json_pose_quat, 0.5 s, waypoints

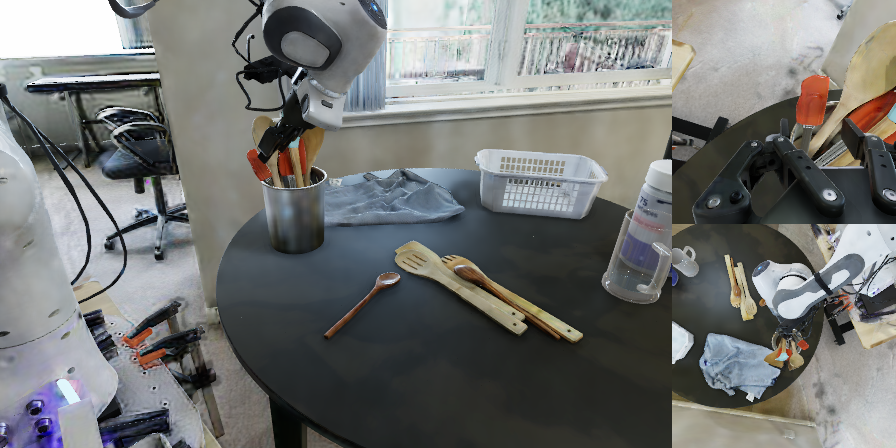R 464 133 230, -14 66 -74, 95 31 9, 53. Camera 10 -572 495, 59 67 -46, 74 -67 -2
{"arm": {"position": [0.464, 0.133, 0.230], "rotation": [0.265, -0.533, -0.765, -0.245], "gripper": 0.053}}

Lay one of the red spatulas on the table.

{"arm": {"position": [0.459, 0.172, 0.196], "rotation": [0.262, -0.552, -0.751, -0.251], "gripper": 0.054}}
